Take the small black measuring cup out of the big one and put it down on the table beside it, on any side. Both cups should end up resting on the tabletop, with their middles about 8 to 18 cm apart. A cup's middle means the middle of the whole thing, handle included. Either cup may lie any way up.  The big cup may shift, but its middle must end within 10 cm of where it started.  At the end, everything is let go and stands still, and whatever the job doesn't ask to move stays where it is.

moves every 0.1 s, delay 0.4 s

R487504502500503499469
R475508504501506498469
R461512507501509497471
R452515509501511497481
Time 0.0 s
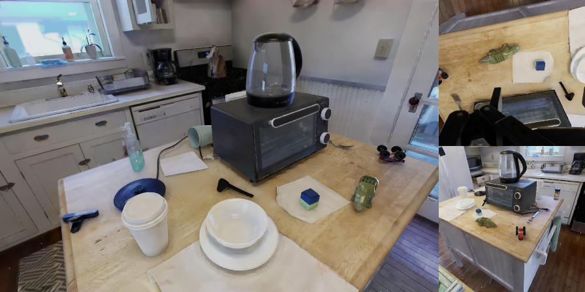C528 R599503328483598514412491454088e674457220

R449517510500512497491
R459512509499511498500
R459510511499511499500
R457509512500512499500
R453510514500513498500
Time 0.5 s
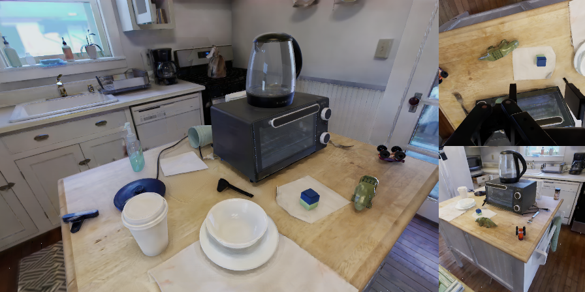C528 R590507329487598517408495460057e670453223

R460508512500511498500
R460510514499511498500
R459511516500512498500
R455513518500513498500
R462511516500511498500
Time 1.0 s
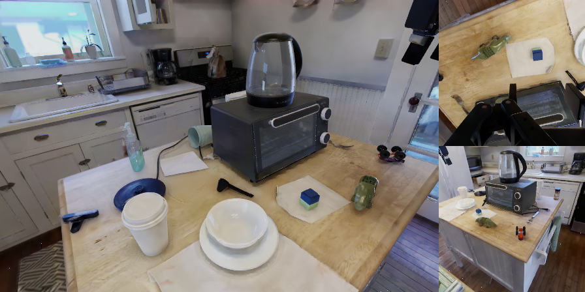C528 R577512332493598520404499471057e662446229

R461512518500511498500
R461513521501511497500
R458515523502512496500
R464512520502510497500
R462514520501511497500
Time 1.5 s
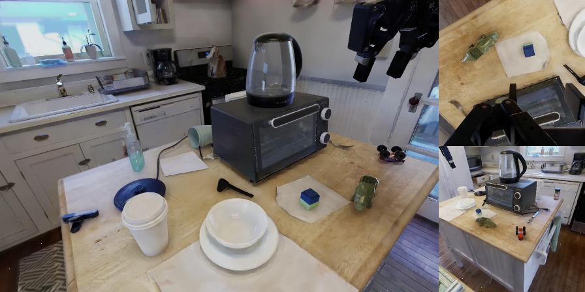C528 R562519334498598520401502484057e649440239

R461515522501511497500
R457517524502512496500
R463514521501510497500
R462517521501511498500
R461518522501512498500
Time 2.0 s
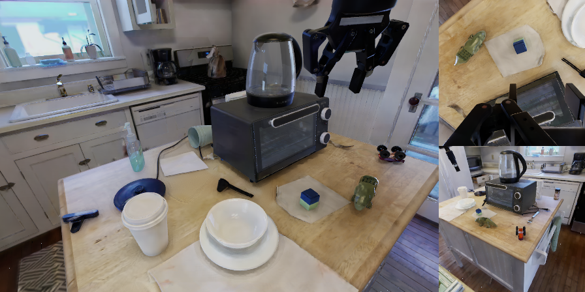C528 R549525339504598521400505495057e639437252

R459520524501513497500
R465516520500510497500
R466518520500511496500
R466519521500512496500
R462522522500513496500
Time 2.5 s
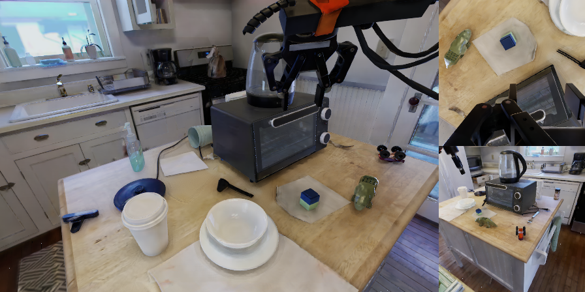C528 R537532345510597523401509508057e629436268

R467518517500511496500
R467521518500511496500
R467523520500512496500
R465525522501513495500
R471521520501511496500
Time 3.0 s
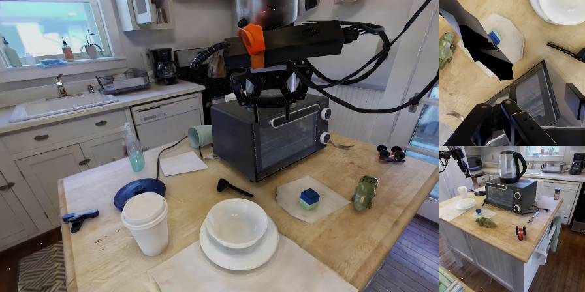C528 R526540351516596522403512519057e619441286

R471524521501511495500
R471526522501512495500
R469528524502513495500
R473523521502511496500
R475526522502511496500
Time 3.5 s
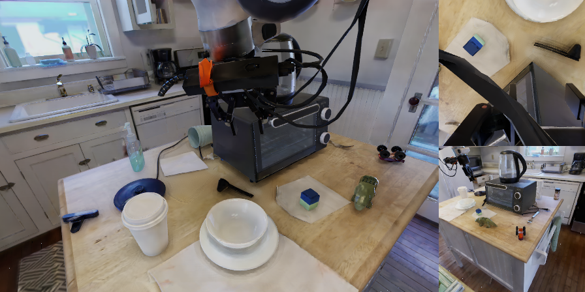C528 R515550356522595520406515531057e608451300

R476528523502512495500
R475531525502513495500
R478526521502511496500
R480530521502511496500
R484530520502511496500
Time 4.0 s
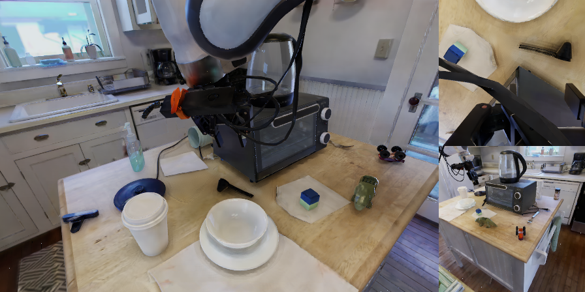C528 R507561363528594518411518542057e596465307

R486528520502511496500
R488525518502510496500
R489519515502509497500
R492515512502508497500
R495512510502507497500
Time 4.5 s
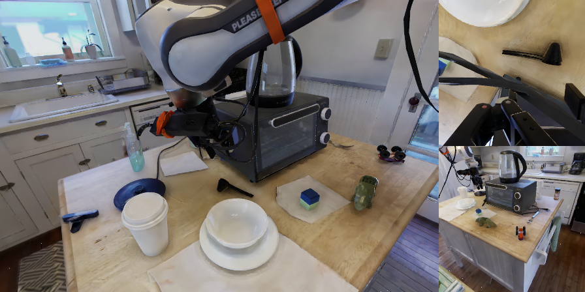C528 R501573369534593515417521552057e585481311

R497509508502506498500
R498507506502505498500
R499506505502505498500
R500504505502505498500
R500505505502505498500
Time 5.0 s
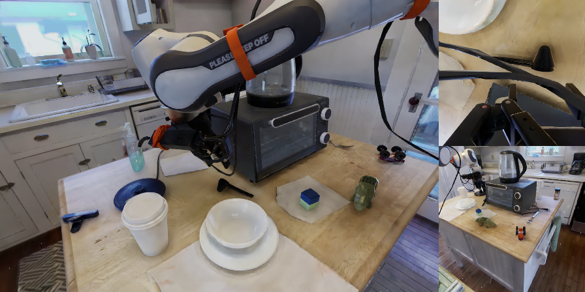C528 R498581373537592513422523558057e578495311

R501504504502504498500
R501501503501504498500
R501499501501503499500
R500496501501503499500e496508497
R501495500
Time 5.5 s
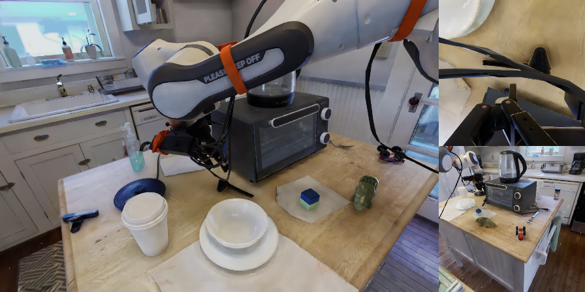C528 R498585375539591512424524561057e576501311

R500495500
R501496498
R500497498
R500499498
hold
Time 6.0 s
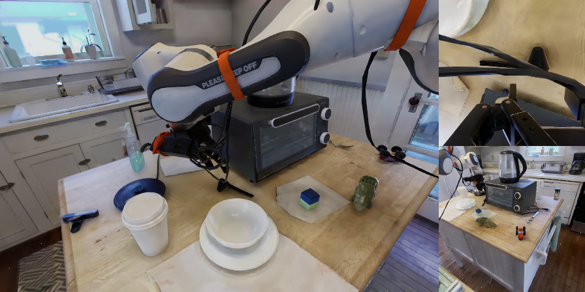C528 R498586376539591513425524562057e575504311

hold
hold
hold
hold
hold
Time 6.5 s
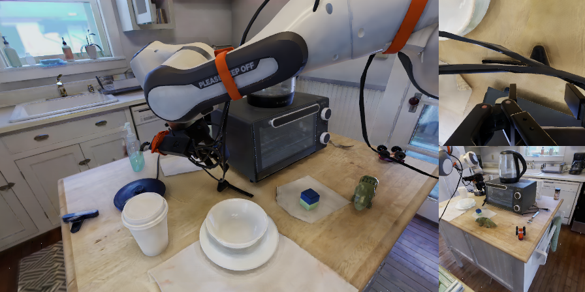C528 R498585375540591512427524564057e574506310

R503507503
R505514506
R508521507
R508525508
R505521508
R505519506
R504515505
R503514504
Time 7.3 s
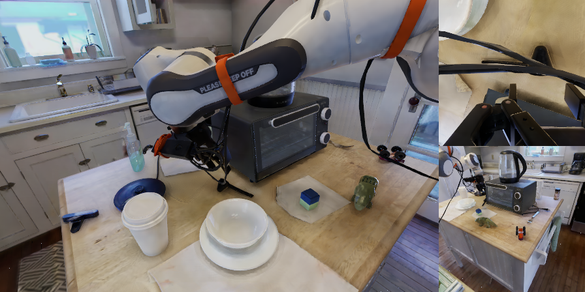C528 R499588376541590512427525564057e574507310

R504512503
R503511503
R504510503
R504510503
R504509503
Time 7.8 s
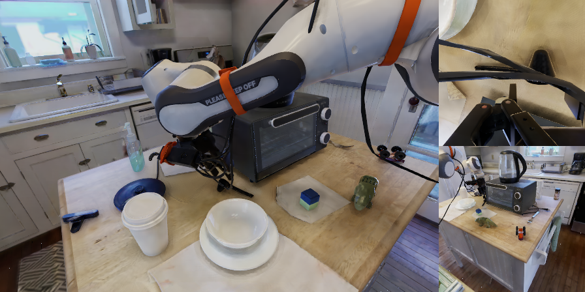C528 R501594377541590511428525564057e575508312

R503506503
R502503503
R502501503
R501501503
R501501503
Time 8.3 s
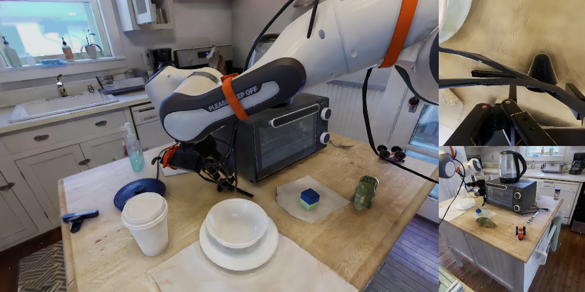C528 R502598377541590511428525564057e576508312

R503501501
R505501498
R506503496
R505504495
R503505495
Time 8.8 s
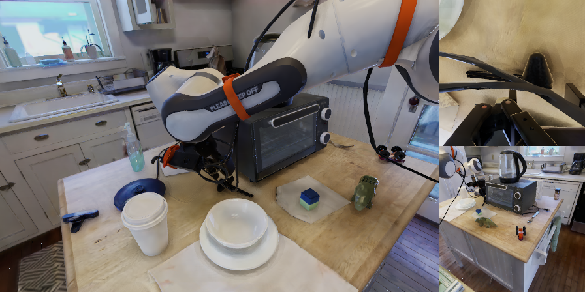C528 R501598379540591511427524565057e576508313

R501504497
R500502499
hold
R499499502
R499499502
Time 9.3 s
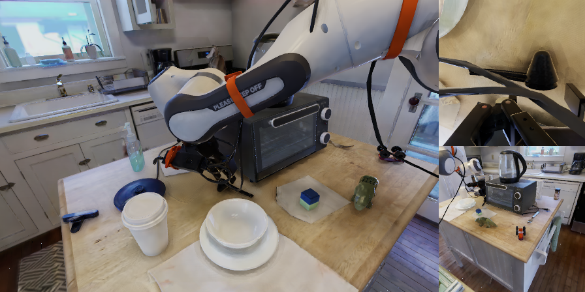C528 R503598378540591512427524564057e577505313

hold
hold
hold
hold
hold
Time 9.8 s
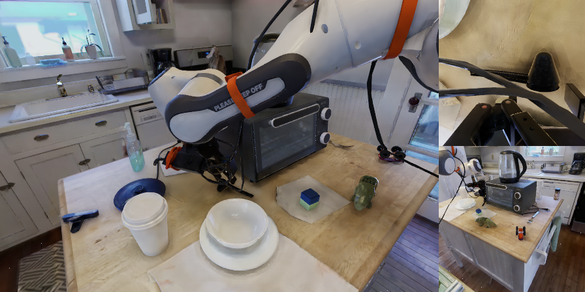C528 R503598378540591512427524564057e577505314

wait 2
R498501500500500500492
R497502500500499500492
R497502499500499500460
R498503499500499500460
R498503499500499500460
R499503500500499499465
R499503500500500499466
R499503500500500499466
R499503500
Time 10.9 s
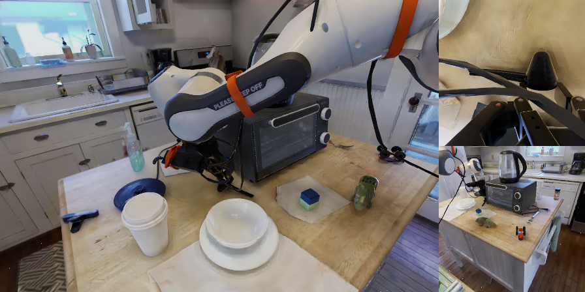C528 R502598378540591512427524564035e577505314

R500503499
R500503499e499502500
R501503500
R504502503500501500490
R506500506500502500490
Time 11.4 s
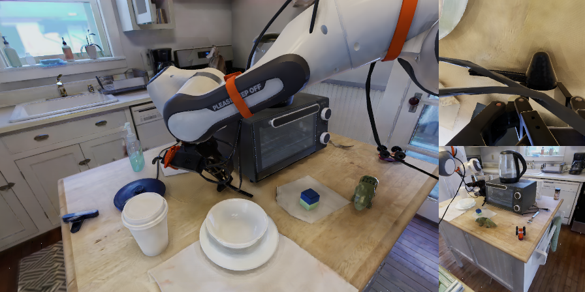C528 R502598378540591512427524564035e577506313

R509498510500505500490
R512495513499507500490
R513488514499508500490
R512482511499507500490
R507470505499506500490
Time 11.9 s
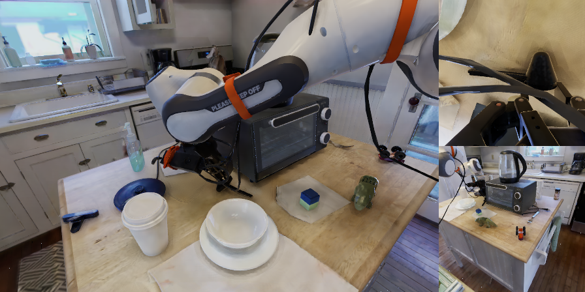C528 R502598378540591512427524564035e576507313

R503461499499504500490
R502467495498503500490
R501475493498502501490
R502484492497502500490
R503489492497502500490
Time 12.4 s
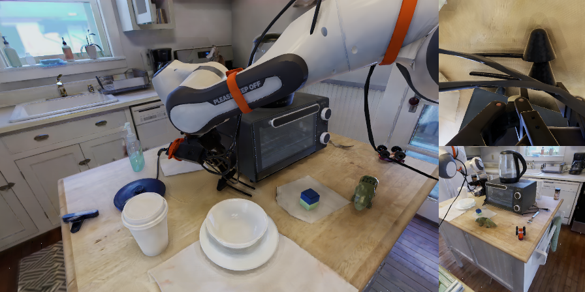C528 R505594384541590511431523568035e577508314

R504491492497502500490
R503492493497502500490
R503492494
R503493496
R503496498
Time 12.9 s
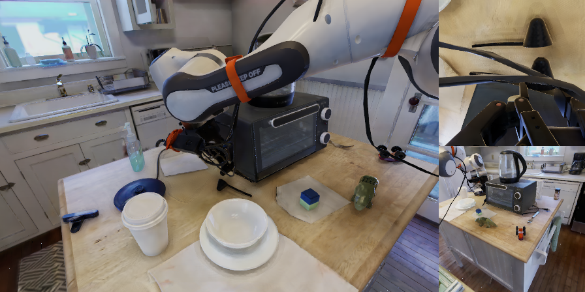C528 R505589384541590512431522569035e577507314

R503499500
R503501500
R503502500
R502502500
hold
